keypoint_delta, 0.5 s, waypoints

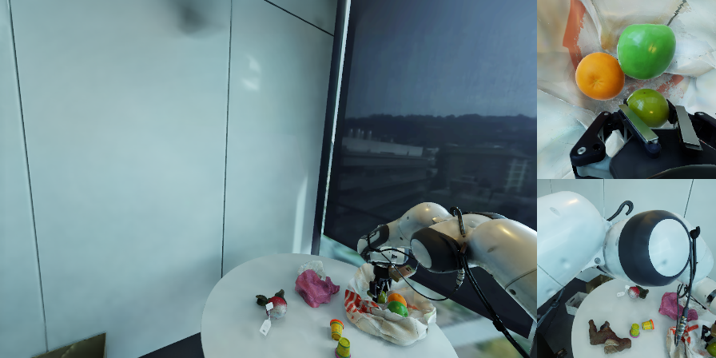R 563 650 904, 4 100 -2, -86 2 -50, 60. Camera 702, 1 15 99, 100 -8 0

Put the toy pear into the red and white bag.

R502518505457503484526499522
